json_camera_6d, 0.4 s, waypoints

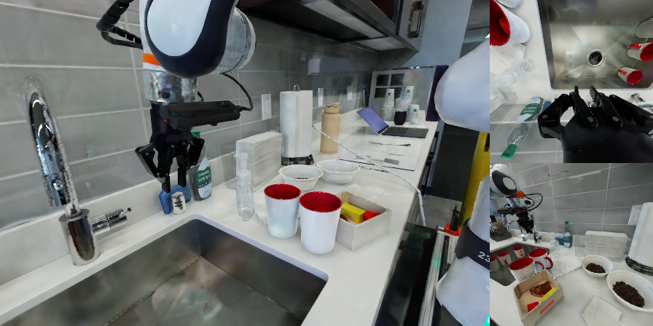R -144 42 480, -9 92 39, -65 25 -72, 33. Camera 354, -4 -95 -31
{"arm": {"position": [-0.144, 0.042, 0.480], "rotation": [0.757, 0.319, -0.570, -0.647, 0.246, -0.721], "gripper": 0.033}}

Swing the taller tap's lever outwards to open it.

{"arm": {"position": [-0.208, 0.055, 0.494], "rotation": [0.765, 0.387, -0.515, -0.628, 0.271, -0.730], "gripper": 0.034}}
